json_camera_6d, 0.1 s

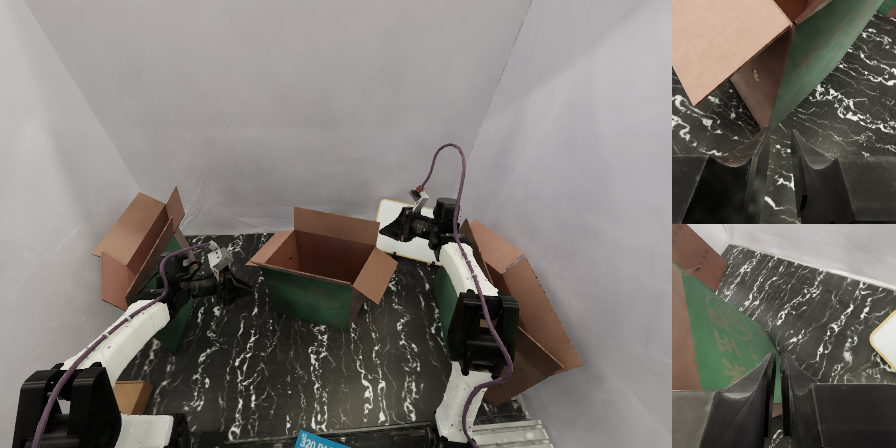R 151 16 860, -78 -26 57, 61 -9 79, 7. L -245 180 775, 86 -7 51, 47 50 -72, 17. Camera 867, 1 -71 -71
{"right": {"position": [0.151, 0.016, 0.860], "rotation": [0.149, -0.962, -0.227, 0.611, -0.091, 0.786], "gripper": 0.007}, "left": {"position": [-0.245, 0.180, 0.775], "rotation": [0.205, -0.861, -0.465, 0.472, 0.503, -0.724], "gripper": 0.017}}

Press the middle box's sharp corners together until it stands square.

{"right": {"position": [0.147, 0.023, 0.892], "rotation": [0.306, -0.925, -0.227, 0.642, 0.024, 0.767], "gripper": 0.006}, "left": {"position": [-0.239, 0.180, 0.783], "rotation": [0.183, -0.805, -0.564, 0.460, 0.577, -0.675], "gripper": 0.022}}
